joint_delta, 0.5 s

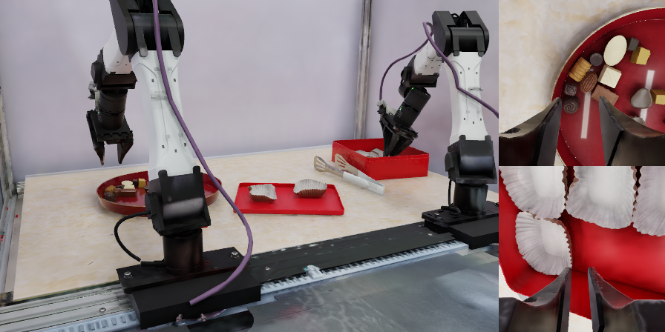R joints -26 115 84 -47 -26 -10, 378 -412 62, 34 32 -88, -15 -91 -39, 17. L joints 5 109 81 -23 0 0, 477 352 102, 62 6 -78, 9 -100 0, 37. Camera -646 478 367, 89 -39 -26, -40 -92 0

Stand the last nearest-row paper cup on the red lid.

R506499495503479500500 L500500500500500500501
